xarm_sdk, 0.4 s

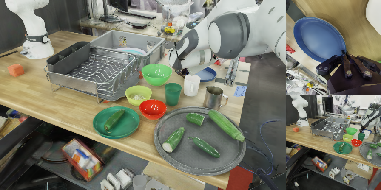R 813 -251 22, 34 -22 -91, -8 96 -26, 6. Camera -47 369 602, 76 -33 -56, -40 -92 0
arm.set_servo_cartesian([812.9, -251.3, 22.3, -164.4, 18.2, -170.4])
arm.set_gripper_position(60)

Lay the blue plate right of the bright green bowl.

arm.set_servo_cartesian([815.1, -254.6, 22.6, -163.6, 18.4, -170.5])
arm.set_gripper_position(0)
